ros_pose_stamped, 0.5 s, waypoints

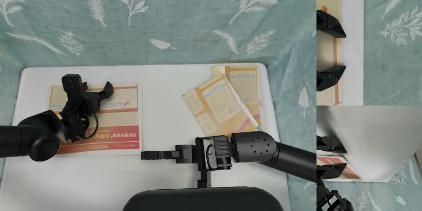R 189 65 25, 4 87 -48, 2 48 88, 28. L 463 249 16, 71 -2 -71, -3 -100 0, 78. Camera 156 29 761, 28 -1 -96, -5 -100 0
right_pose: {position: {x: 0.1893, y: 0.0653, z: 0.0255}, orientation: {x: 0.017, y: 0.861, z: 0.508, w: 0.011}}
right_gripper: {position: 0.0279}
left_pose: {position: {x: 0.4629, y: 0.2485, z: 0.0159}, orientation: {x: 0.924, y: -0.012, z: 0.383, w: 0.005}}
left_gripper: {position: 0.0784}

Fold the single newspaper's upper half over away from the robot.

right_pose: {position: {x: 0.1888, y: 0.0664, z: 0.0231}, orientation: {x: 0.015, y: 0.861, z: 0.508, w: 0.009}}
right_gripper: {position: 0.0270}
left_pose: {position: {x: 0.4624, y: 0.2479, z: 0.0110}, orientation: {x: 0.923, y: -0.014, z: 0.383, w: 0.006}}
left_gripper: {position: 0.0781}
